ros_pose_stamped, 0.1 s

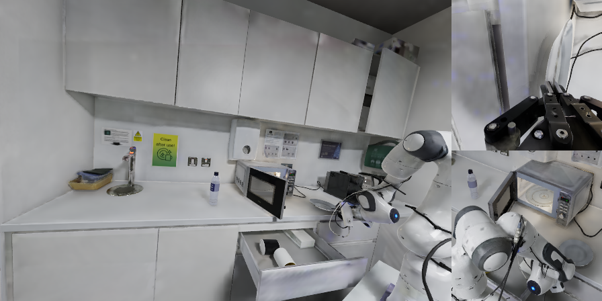R 411 -285 28, 85 -31 -43, 40 -15 90, 5. Camera -20 915 469, 86 -51 -10, -50 -86 11
pose: {position: {x: 0.4109, y: -0.2847, z: 0.0284}, orientation: {x: 0.694, y: 0.483, z: 0.305, w: 0.438}}
gripper: {position: 0.0045}

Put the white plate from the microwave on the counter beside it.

pose: {position: {x: 0.4029, y: -0.2827, z: 0.0159}, orientation: {x: 0.689, y: 0.487, z: 0.300, w: 0.446}}
gripper: {position: 0.0004}
